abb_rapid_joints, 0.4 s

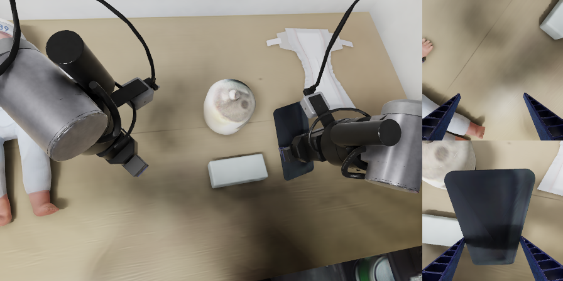R joints -46 -46 51 -125 -37 92 -35, 355 -122 129, 40 7 -92, 30 -95 6, 88. L joints -41 86 -45 -119 80 64 89, 339 281 168, 18 -18 -97, -72 -70 0, 102. Camera 152 199 709, 34 -18 -93, -7 -98 16
T_ROB_R: MoveAbsJ [-45.9,-45.5,51.3,-124.7,-37.2,92.4,-34.5], vmax, fine, tool0;
T_ROB_R: g_MoveTo 88.4;
T_ROB_L: MoveAbsJ [-40.8,86.3,-44.6,-118.9,80.2,63.8,89.5], vmax, fine, tool0;
T_ROB_L: g_MoveTo 102.1;

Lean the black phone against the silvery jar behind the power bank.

T_ROB_R: MoveAbsJ [-49.4,-35.6,56.5,-121.6,-24.4,93.5,-25.5], vmax, fine, tool0;
T_ROB_R: g_MoveTo 47.3;
T_ROB_L: g_MoveTo 103.4;
